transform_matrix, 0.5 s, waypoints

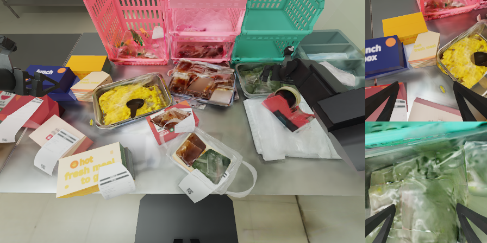R 736 -389 47, 55 3 -83, -8 -99 -8, 98. L 558 471 198, 64 -18 -75, -26 -97 1, 85. Base. Camera 218 23 549, 49 0 -87, 1 -100 0
right matrix: 0.828 -0.076 0.555 0.736 -0.108 -0.994 0.026 -0.389 0.549 -0.081 -0.832 0.047; gripper: 0.098
left matrix: 0.725 -0.260 0.638 0.558 -0.192 -0.966 -0.176 0.471 0.662 0.005 -0.750 0.198; gripper: 0.085
base: 0.000 0.000 0.000

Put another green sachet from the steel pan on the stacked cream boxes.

right matrix: 0.832 -0.079 0.549 0.733 -0.110 -0.994 0.024 -0.390 0.544 -0.081 -0.835 0.043
left gripper: 0.086
